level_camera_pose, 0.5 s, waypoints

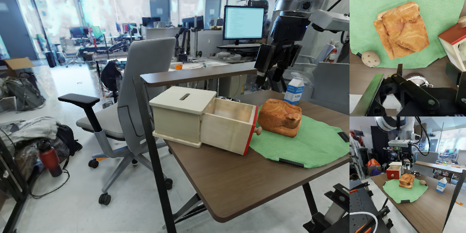R 265 140 479, -10 99 9, -85 -4 -53, 79. Camera 281, -1 46 89, 100 2 0
R566535370490599509415496447079

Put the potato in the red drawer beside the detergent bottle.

R578540385496600505404498472078
